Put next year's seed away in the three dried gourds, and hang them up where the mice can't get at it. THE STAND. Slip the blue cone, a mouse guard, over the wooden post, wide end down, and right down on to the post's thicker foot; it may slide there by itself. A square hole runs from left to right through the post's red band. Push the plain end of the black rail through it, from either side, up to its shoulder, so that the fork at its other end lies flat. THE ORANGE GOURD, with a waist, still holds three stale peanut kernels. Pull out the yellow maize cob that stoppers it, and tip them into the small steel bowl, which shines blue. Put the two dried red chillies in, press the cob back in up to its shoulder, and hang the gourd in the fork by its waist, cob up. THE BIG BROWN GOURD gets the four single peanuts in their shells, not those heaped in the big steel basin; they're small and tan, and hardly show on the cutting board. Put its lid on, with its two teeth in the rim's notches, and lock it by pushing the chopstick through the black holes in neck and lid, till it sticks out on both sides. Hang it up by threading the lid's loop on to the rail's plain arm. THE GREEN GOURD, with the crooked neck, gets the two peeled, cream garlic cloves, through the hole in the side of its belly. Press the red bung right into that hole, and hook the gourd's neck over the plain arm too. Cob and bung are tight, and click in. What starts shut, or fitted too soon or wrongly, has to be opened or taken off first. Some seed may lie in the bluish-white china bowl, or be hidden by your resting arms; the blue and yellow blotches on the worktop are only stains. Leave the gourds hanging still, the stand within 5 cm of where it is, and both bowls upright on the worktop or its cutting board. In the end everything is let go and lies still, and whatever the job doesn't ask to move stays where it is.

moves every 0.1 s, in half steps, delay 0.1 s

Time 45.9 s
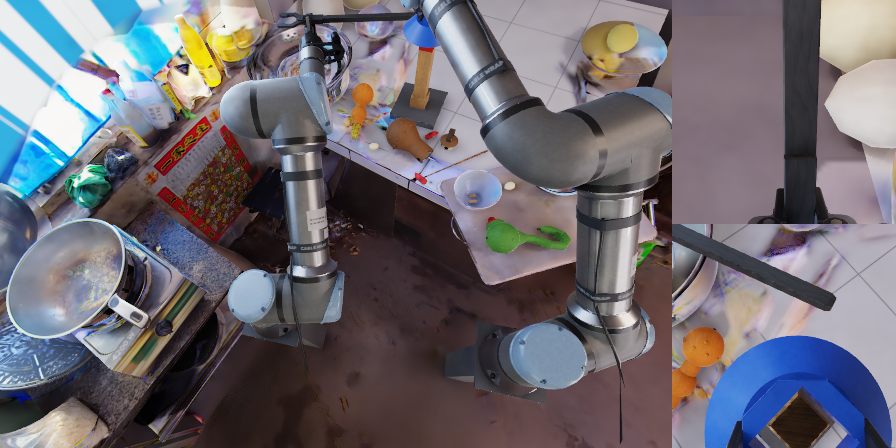C565 R544656471487594533594500535067 L458677514495500600501600500017

R505500498
R503500497
R503496499
R502496501
hold
hold
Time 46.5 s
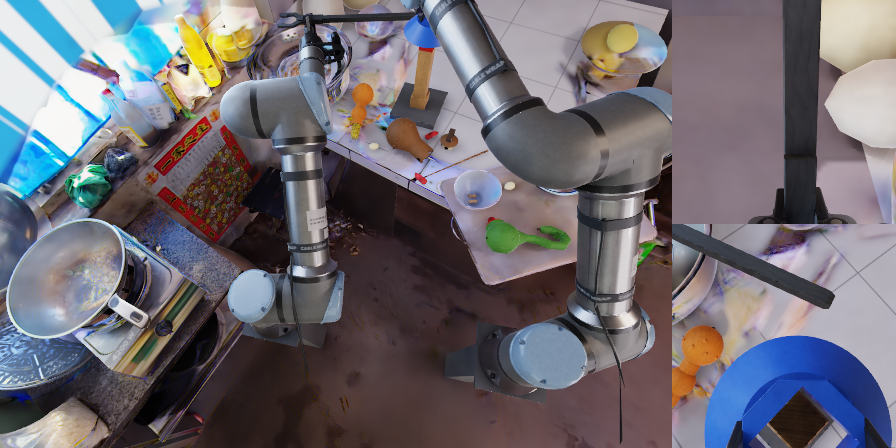C565 R545656471487594533594500535067 L458677514495500600501600500017

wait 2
R499508502
R500518500
R500526500
R500534500
R500534500
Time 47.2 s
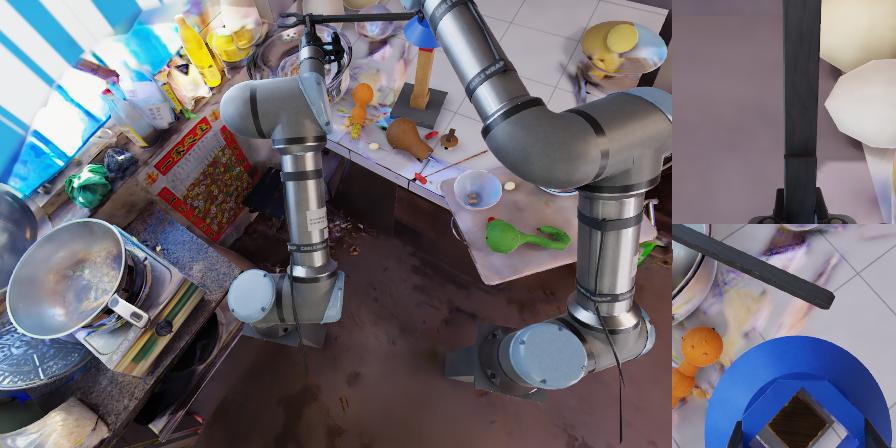C565 R545658471487594533594500535067 L458677514495500600501600500017

R501534498
R501534498
R501534498
R501534498
R500536500
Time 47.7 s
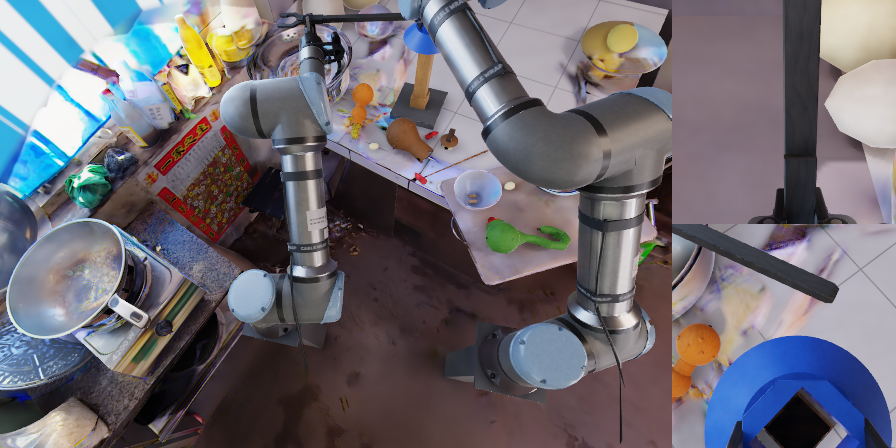C565 R545662471487594533594500535067 L458677514495500600501600500017

R500536500
R500534500
R501534498
R501532498
R501530498
